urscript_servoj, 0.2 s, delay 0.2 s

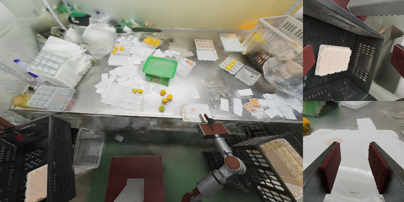R joints 106 -88 -44 -106 40 73 -46, 548 -541 98, 92 6 -39, 5 -100 -3, 30. L joints -138 -45 114 -65 -90 134 27, 398 591 167, -52 -50 -70, -51 -48 72, 84. Camera 333 -175 764, 46 -1 -89, -2 -100 0
servoj([1.8487, -1.5390, -0.7744, -1.8558, 0.6946, 1.2796, -0.8087]) # right
rq_move(163) # right
servoj([-2.4143, -0.7935, 1.9841, -1.1397, -1.5762, 2.3338, 0.4668]) # left
rq_move(0) # left

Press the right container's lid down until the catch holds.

servoj([1.8340, -1.5458, -0.7694, -1.8623, 0.7081, 1.2704, -0.8184]) # right
rq_move(151) # right
rq_move(1) # left
